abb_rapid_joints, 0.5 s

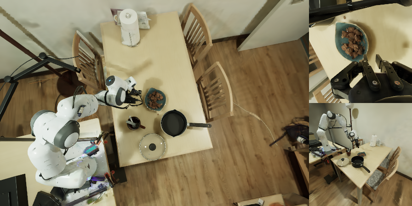R joints 67 32 -24 -118 -23 158 2, 492 409 136, 39 -10 -91, -84 36 -40, 28. Camera 509 37 1368, 7 22 -97, 96 -27 1
MoveAbsJ [67.3,32.0,-24.4,-118.4,-23.2,158.4,1.7], vmax, fine, tool0;
g_MoveTo 28.0;

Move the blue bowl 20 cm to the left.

MoveAbsJ [72.5,42.8,-28.1,-106.1,-23.9,149.4,11.5], vmax, fine, tool0;
g_MoveTo 27.6;
